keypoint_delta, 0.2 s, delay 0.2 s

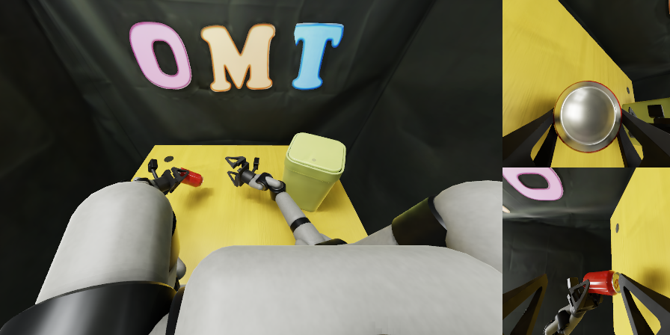R -98 504 499, -81 -2 58, -1 100 2, 89. L -300 535 464, 42 46 79, 66 -74 8, 63. Base. Camera 692, 0 72 70, 100 -1 0

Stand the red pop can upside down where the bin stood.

R501501500500496499500505498 L498499495475552495455510492
